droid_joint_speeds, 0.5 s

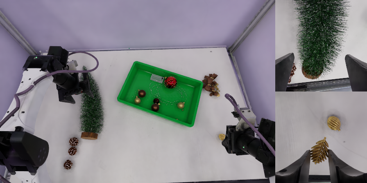R joints -20 59 45 -48 -9 -19, 215 -361 109, 47 1 -88, 3 -100 0, 29. L joints -4 129 124 -78 10 -17, 428 238 114, 10 -18 -98, 21 -96 20, 87. Camera 153 3 758, 41 -2 -91, -4 -100 0

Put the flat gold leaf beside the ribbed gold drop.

[-0.31, 0.13, -0.34, 0.42, -0.11, -0.20, 1.00, 0.00, 0.00, 0.00, 0.00, 0.00, 0.00, 0.00]
